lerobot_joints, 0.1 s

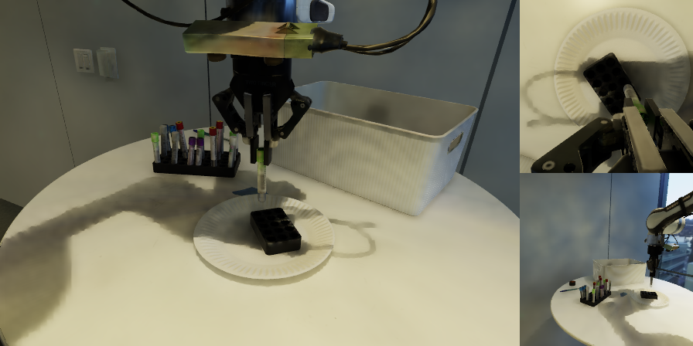R joints -4 -28 -19 -137 -11 112 -24, 371 -182 152, 0 -2 -100, -13 99 -2, 15. Camera -57 -355 346, 83 34 -44, 39 -92 3
{"j1.pos": -3.8, "j2.pos": -28.5, "j3.pos": -18.7, "j4.pos": -137.5, "j5.pos": -11.0, "j6.pos": 111.6, "j7.pos": -24.2, "grip.pos": 17}

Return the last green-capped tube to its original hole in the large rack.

{"j1.pos": -1.3, "j2.pos": -25.3, "j3.pos": -15.3, "j4.pos": -132.2, "j5.pos": -7.9, "j6.pos": 107.6, "j7.pos": -19.0, "grip.pos": 0}
